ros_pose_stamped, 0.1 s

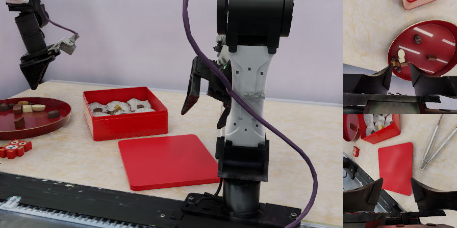R 235 -182 113, 40 62 -68, 45 -78 -44, 86. L 432 369 93, 10 -26 -96, -94 -33 -1, 52. Camera -683 -397 435, 90 28 -32, 30 -95 0
right_pose: {position: {x: 0.2346, y: -0.1821, z: 0.1133}, orientation: {x: -0.902, y: -0.159, z: -0.273, w: 0.293}}
right_gripper: {position: 0.0861}
left_pose: {position: {x: 0.4324, y: 0.3694, z: 0.0931}, orientation: {x: 0.808, y: -0.572, z: 0.117, w: 0.077}}
left_gripper: {position: 0.0522}

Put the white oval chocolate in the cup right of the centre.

right_pose: {position: {x: 0.2345, y: -0.1821, z: 0.1133}, orientation: {x: -0.902, y: -0.160, z: -0.274, w: 0.294}}
right_gripper: {position: 0.0858}
left_pose: {position: {x: 0.4336, y: 0.3680, z: 0.0724}, orientation: {x: 0.803, y: -0.576, z: 0.119, w: 0.095}}
left_gripper: {position: 0.0521}
